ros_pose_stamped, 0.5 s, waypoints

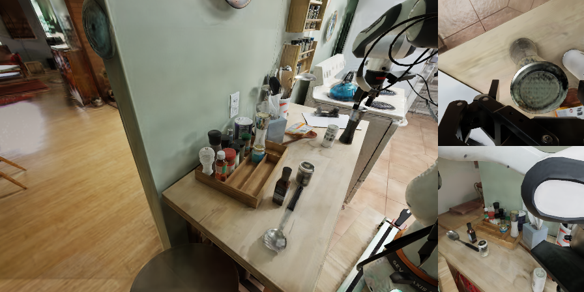R 381 -537 191, -2 1 -100, 18 98 1, 88. Camera 105 481 533, 67 -48 -57, -58 -81 0
pose: {position: {x: 0.3805, y: -0.5373, z: 0.1909}, orientation: {x: -0.091, y: -0.996, z: -0.006, w: 0.010}}
gripper: {position: 0.0882}

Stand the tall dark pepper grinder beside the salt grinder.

pose: {position: {x: 0.3828, y: -0.5352, z: 0.1711}, orientation: {x: -0.089, y: -0.996, z: 0.002, w: 0.002}}
